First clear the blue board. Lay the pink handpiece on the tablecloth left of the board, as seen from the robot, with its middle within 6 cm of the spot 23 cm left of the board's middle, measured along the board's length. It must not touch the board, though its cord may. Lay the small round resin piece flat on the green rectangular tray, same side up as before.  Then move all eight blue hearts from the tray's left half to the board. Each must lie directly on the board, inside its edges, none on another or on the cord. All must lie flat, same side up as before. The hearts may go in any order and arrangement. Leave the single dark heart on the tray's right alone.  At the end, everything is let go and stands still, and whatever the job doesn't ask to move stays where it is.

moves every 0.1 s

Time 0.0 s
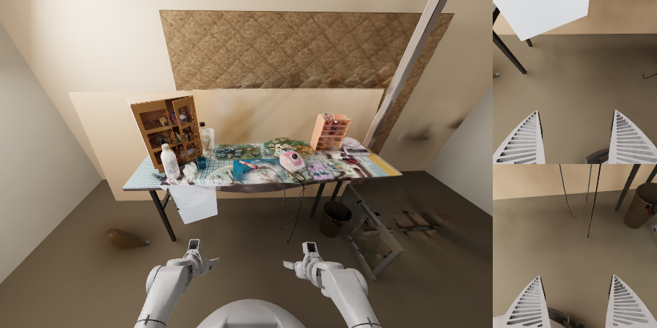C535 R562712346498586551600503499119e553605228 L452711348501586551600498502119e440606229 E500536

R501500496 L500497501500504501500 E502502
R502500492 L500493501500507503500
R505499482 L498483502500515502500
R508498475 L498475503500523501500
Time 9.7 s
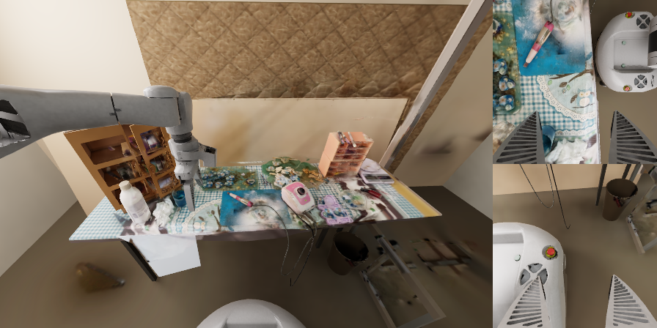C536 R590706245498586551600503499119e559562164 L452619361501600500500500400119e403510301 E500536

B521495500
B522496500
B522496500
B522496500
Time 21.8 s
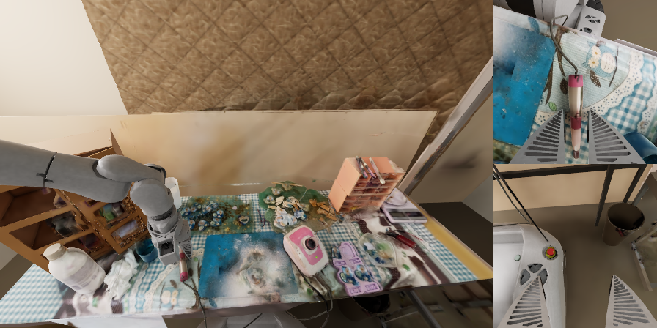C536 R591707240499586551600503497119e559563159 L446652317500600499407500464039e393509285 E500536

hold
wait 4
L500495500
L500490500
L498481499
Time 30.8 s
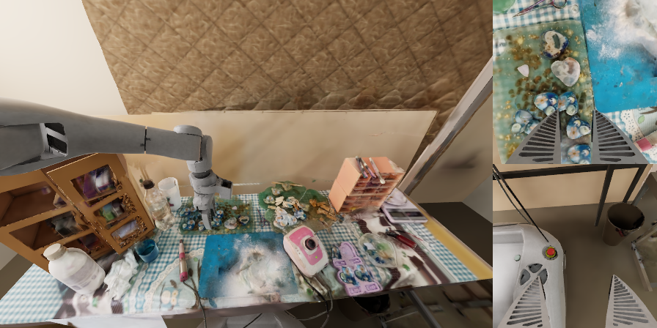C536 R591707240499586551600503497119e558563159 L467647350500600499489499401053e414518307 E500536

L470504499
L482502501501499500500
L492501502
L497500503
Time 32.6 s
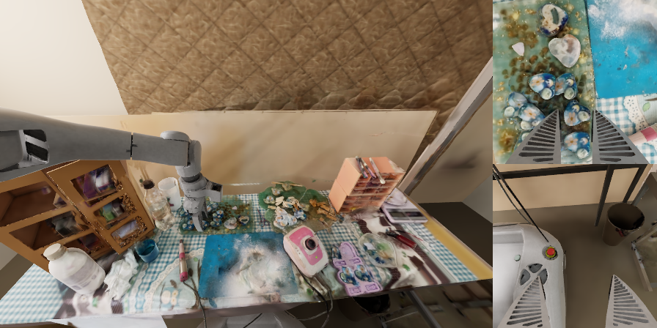C536 R591707240499586551600503497119e558563159 L458650351500600501492501400053e408519303 E500536

L500507499
L499506499
L499505499
L500503499
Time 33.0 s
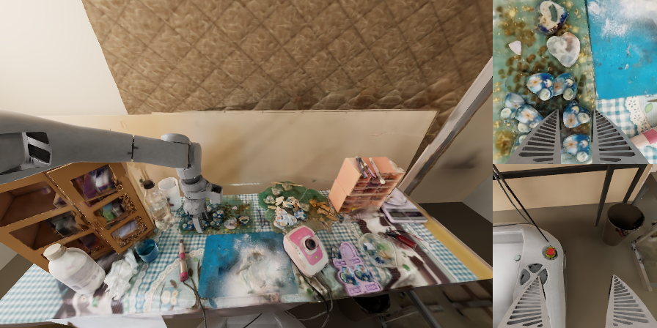C536 R591707240499586551600503497119e558563159 L458652350500600500492500400053e409520304 E500536

L500502500500500500495
L500502500500500500495
L500502500500500500494
L500502499500500500494
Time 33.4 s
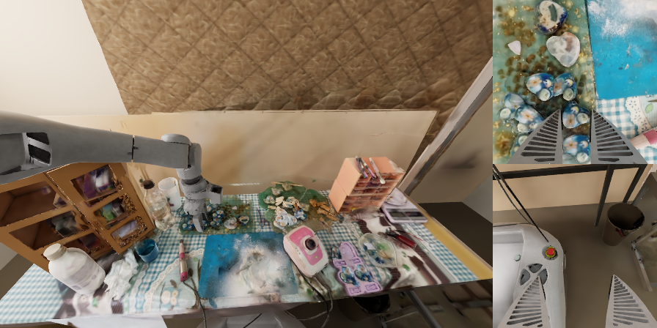C536 R591707240499586551600503497119e558563159 L458652350500600501492501400046e409520304 E500536

L500501500500500500494
L500501500500500500494
L500501500500500500495
L500500500500500500495
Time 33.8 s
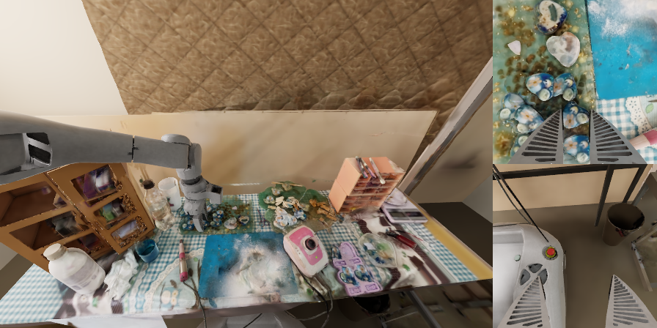C536 R591707240499586551600503497119e558563159 L458652350500600501492501400044e409521304 E500536

L500500500500500500507
hold
hold
hold
L500496500
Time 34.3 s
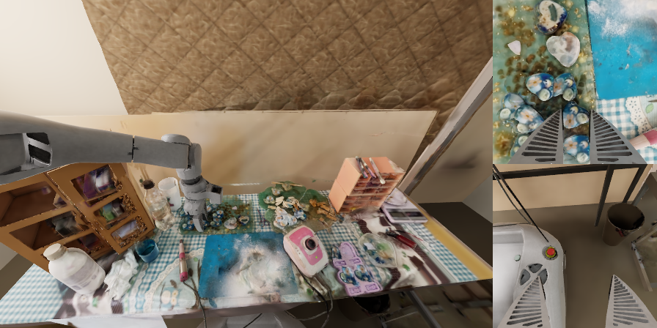C536 R591707240499586551600503497119e558563159 L458652350500600501492501400044e409521304 E500536

L500491500
L502484498
L504479497499501500500
L517484490499505500500
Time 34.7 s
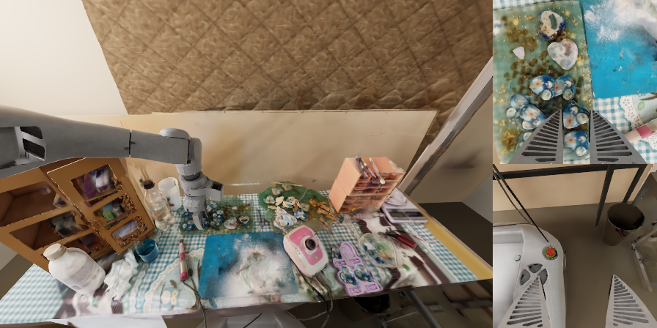C536 R591707240499586551600503497119e558563159 L460647349500600501489501401044e409518303 E500536

L529491485500508500500
L544496475500512500500
L554498470500515499500
L560500465499518500500
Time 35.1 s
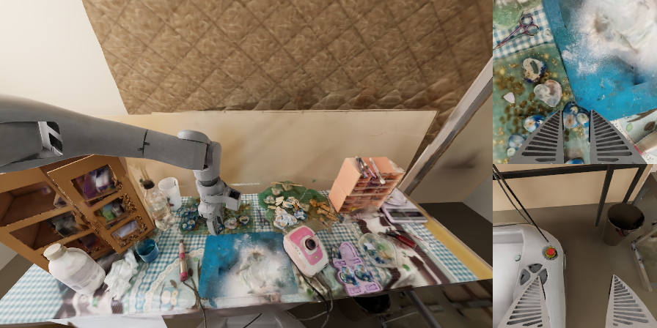C536 R591707240499586551600503497119e558563159 L478645340501600501471502404044e416517307 E500536

L561500463499518500500
L563500463499518500500e541510519
L562501462499519501500e545510518
L560502461499519501500
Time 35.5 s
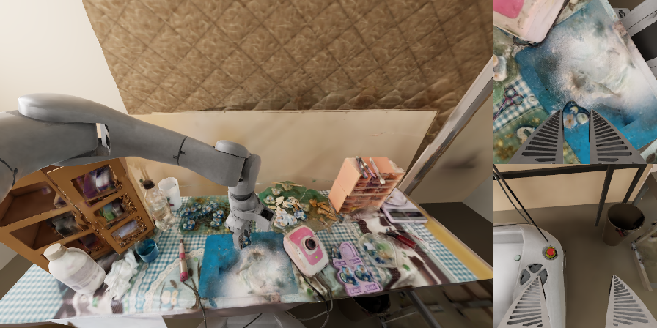C536 R591707240499586551600503497119e559563159 L503645326501600501447501415044e433520314 E500536

L560501463499518500500
L551502470499515500500
L542503475500513501500
L529508483500509501500
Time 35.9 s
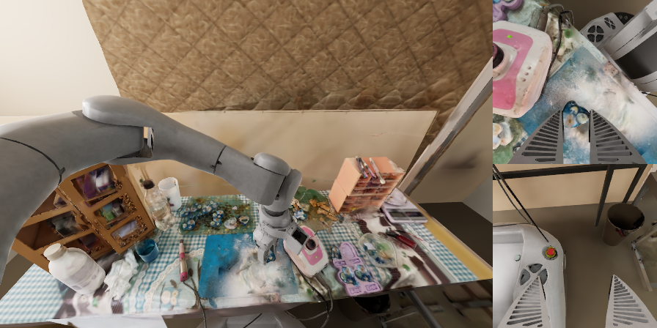C536 R591707240499586551600503497119e559563159 L520646316501600500433501426044e449521317 E500536

L518513488499506500500
L506514494
L502512498
L500508500
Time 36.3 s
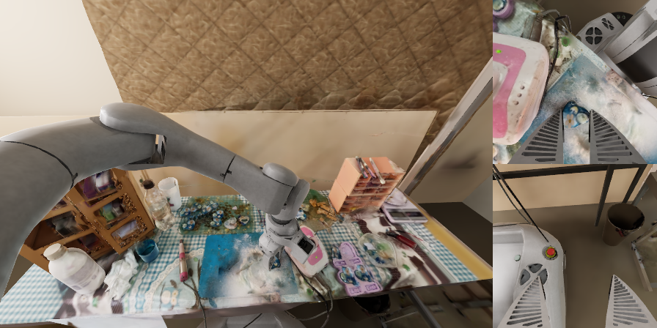C536 R591707240499586551600503497119e559563159 L524651313501600500429501430044e454525317 E500536

L500504499
L500501500500500500514
L500501500500500500509
hold
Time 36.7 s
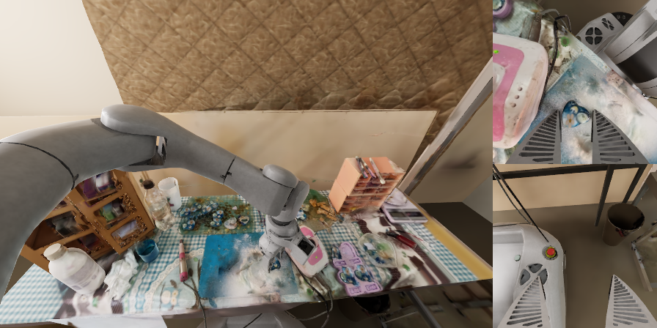C536 R591707240499586551600503497119e559563159 L524652312501600500429501430053e454525317 E500536

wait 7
L500495500
L500491500
L497484501500499500500
L493480502500498501500
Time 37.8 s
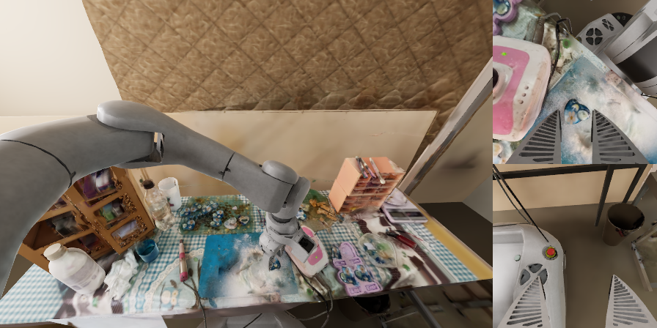C536 R591707240499586551600503497119e558563159 L524648313502600500429501430053e452523317 E500536

L480486508500494501500
L470493513500492501500
L455497520499488500500
L444498524499485500500
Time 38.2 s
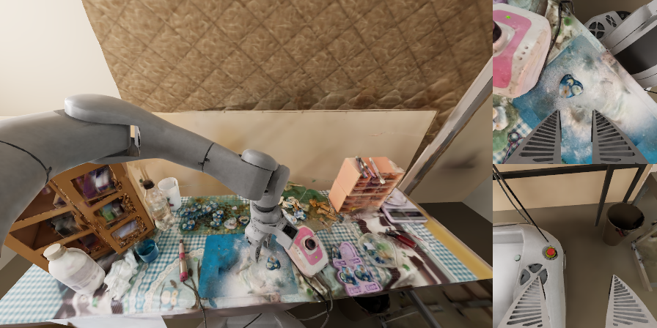C536 R591707240499586551600503497119e559563159 L511646319501600500438501422053e441520316 E500536

L438499527499483500500
L437499528500483500500
L436498528500483500500
L436498529500483500500
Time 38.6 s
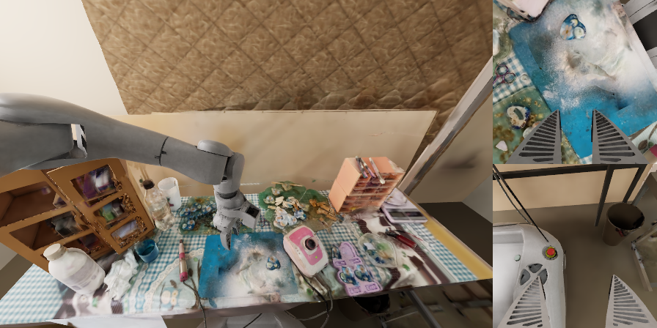C536 R591707240499586551600503497119e558563159 L489646330501600500455500411053e422519311 E500536

L436498530500483500500
L436497531500483500500
L437497530500483499500
L437498530500484499500
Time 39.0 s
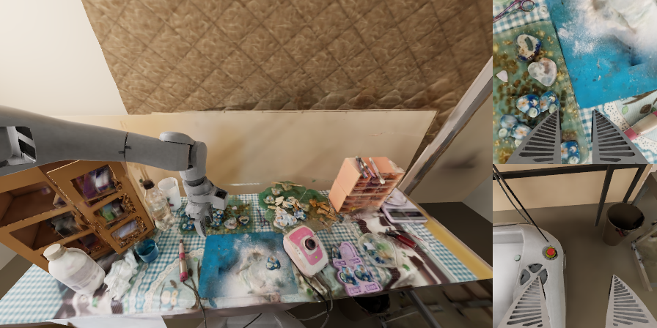C536 R591707240499586551600503497119e558563159 L464646342501600500477501403053e407517302 E500536

L445501525500486500500
L455503521500488500500
L470504513500492500500
L481505508499495500500
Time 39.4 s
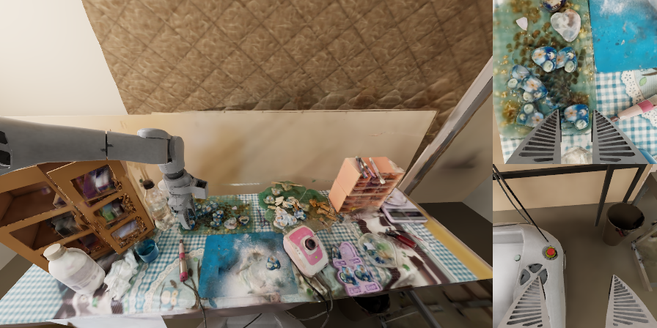C536 R591707240499586551600503497119e558563159 L445647352501600501494501400053e401517297 E500536

L492503502
L498501499
L501500497
L500500498
L500500498
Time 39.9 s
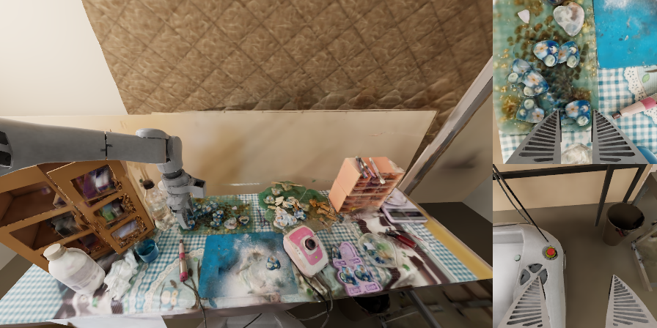C536 R591707240499586551600503497119e558563159 L444648352501600500495500400053e401517297 E500536

hold
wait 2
Le506487503
Le513475507
L503493509e519468509
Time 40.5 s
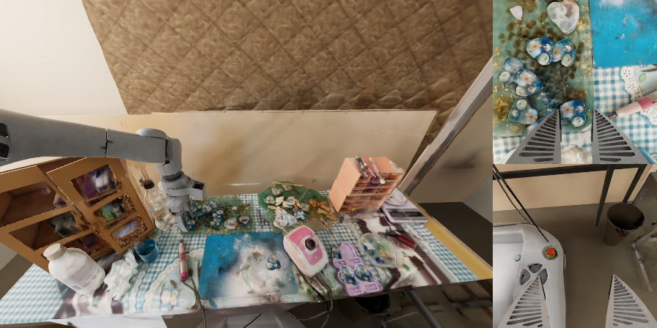C536 R591707240499586551600503497119e558563159 L444649350501600499495499400053e403514298 E500536

L502494507e518472508
L500494508
L499497506
L498500501
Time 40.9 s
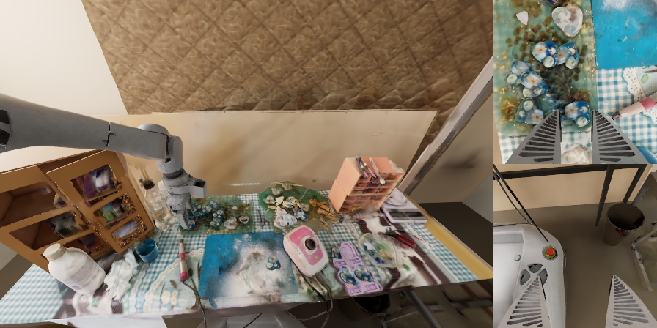C536 R591707240499586551600503497119e558563159 L444648352501600500494500400053e406509300 E500536

L498501499
L499499501
hold
hold
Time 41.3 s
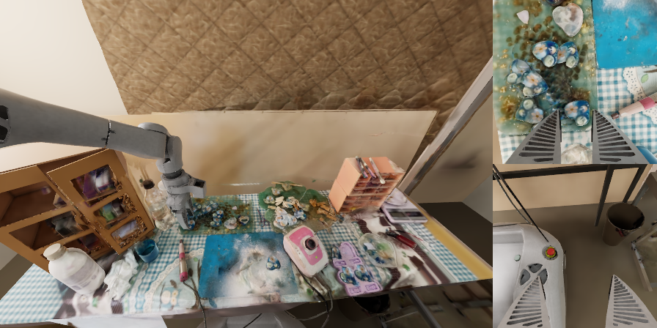C536 R591707240499586551600503497119e558563159 L444648352501600500495500400053e407507300 E500536

hold
hold
hold
L499502499
L499504499500499500500
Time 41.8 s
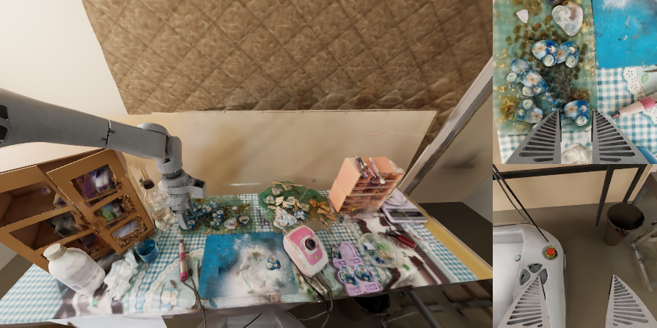C536 R591707240499586551600503497119e558563159 L444648352501600500495500400053e407507300 E500536

L499507499
L499509498
L499509498
L500508499
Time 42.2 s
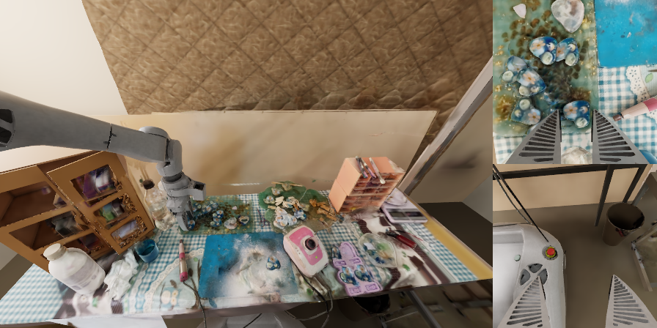C536 R591707240499586551600503497119e558563159 L443651352500600500496500400053e408509300 E500536

L501507499
L501505499
L501503499
L501502500
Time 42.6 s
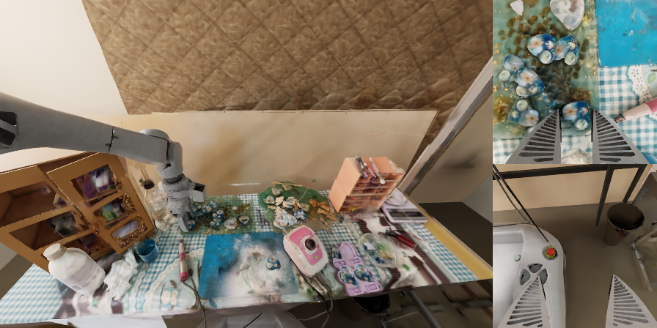C536 R591707240499586551600503497119e558563159 L443652352500600500496500400053e408510301 E500536

L501502500500499500495
L501501500500499500495
L500501499500500500494
L500501499500500500494
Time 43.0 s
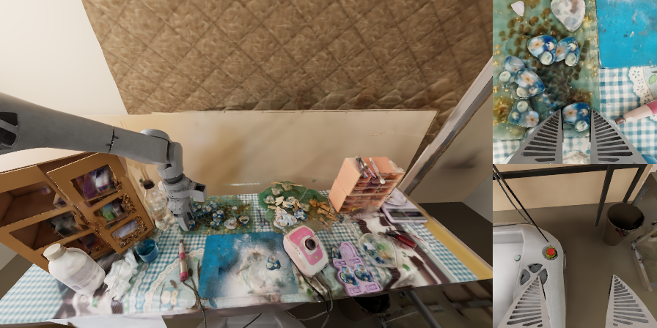C536 R591707240499586551600503497119e558563159 L444652352501600500496500400045e408510301 E500536

L500501499500500500494
L499501500500500500494
L499501500500500500495
L500501500500500500495
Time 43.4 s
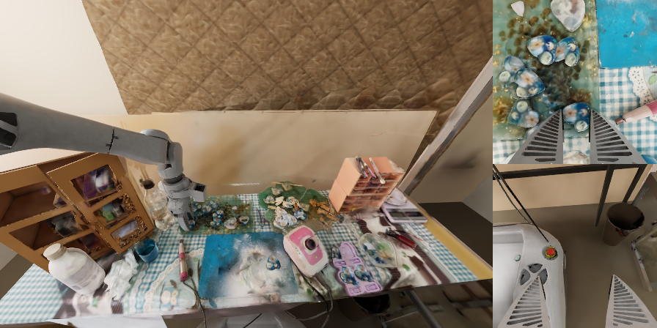C536 R591707240499586551600503497119e558563159 L444652352501600500496500400044e408510301 E500536

L500500500500500500507
hold
hold
hold
L499496500
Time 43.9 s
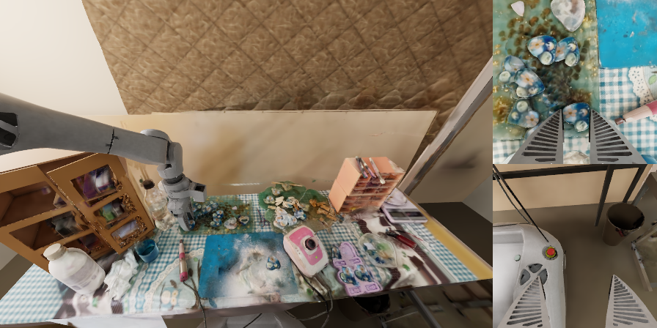C536 R591707240499586551600503497119e558563159 L444652352501600500496500400044e408510301 E500536

L500492500
L502484500
L503480499
L516485497500503500500
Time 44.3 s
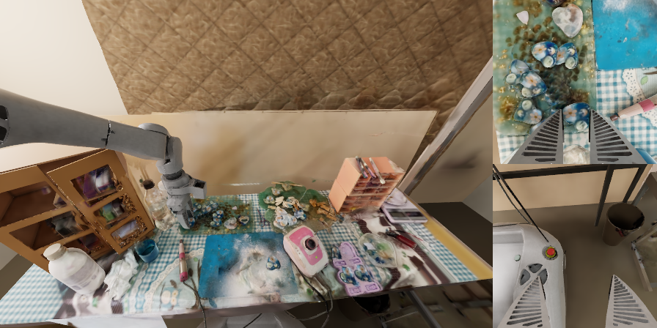C536 R591707240499586551600503497119e558563159 L446647351501600501495501400044e408507300 E500536

L528491494500505500500
L544496489500508500500
L554499487500510500500
L561501483499511500500
